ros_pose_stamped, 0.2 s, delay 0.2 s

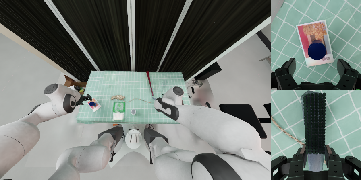R 397 -272 65, -2 0 -100, -90 43 2, 29. L 336 446 147, -1 0 -100, 55 -83 -1, 70. Camera 216 -4 860, 35 1 -94, 6 -100 1
right_pose: {position: {x: 0.3966, y: -0.2723, z: 0.0649}, orientation: {x: 0.534, y: -0.845, z: -0.004, w: 0.009}}
right_gripper: {position: 0.0290}
left_pose: {position: {x: 0.3361, y: 0.4461, z: 0.1473}, orientation: {x: -0.958, y: -0.288, z: 0.003, w: 0.002}}
left_gripper: {position: 0.0700}

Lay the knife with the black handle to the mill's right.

right_pose: {position: {x: 0.3455, y: -0.2027, z: 0.0713}, orientation: {x: 0.534, y: -0.845, z: -0.002, w: -0.003}}
right_gripper: {position: 0.0003}
left_pose: {position: {x: 0.3359, y: 0.4462, z: 0.1473}, orientation: {x: -0.958, y: -0.288, z: 0.003, w: 0.002}}
left_gripper: {position: 0.0698}
